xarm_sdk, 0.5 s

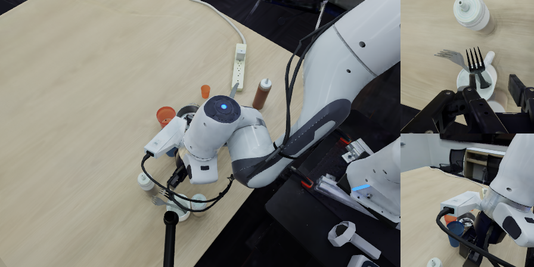R 414 488 184, 13 33 -93, 23 -93 -30, 44. Camera 211 593 921, 32 -32 -89, -69 -72 0
arm.set_servo_cartesian([414.4, 487.9, 184.2, -162.3, -11.2, 10.3])
arm.set_gripper_position(423)

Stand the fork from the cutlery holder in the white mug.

arm.set_servo_cartesian([421.5, 395.6, 222.3, -161.2, 0.4, -24.5])
arm.set_gripper_position(429)
